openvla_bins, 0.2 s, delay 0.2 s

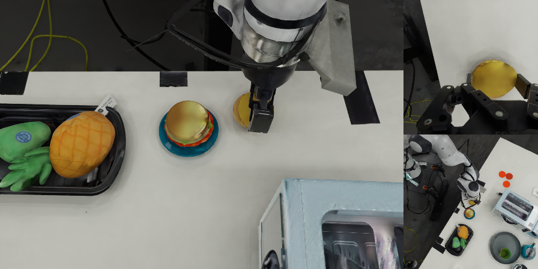R 89 -42 629, -1 46 89, -10 89 -45, 70. Camera 564, 1 -46 -89

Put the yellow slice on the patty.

120 123 114 128 128 128 180
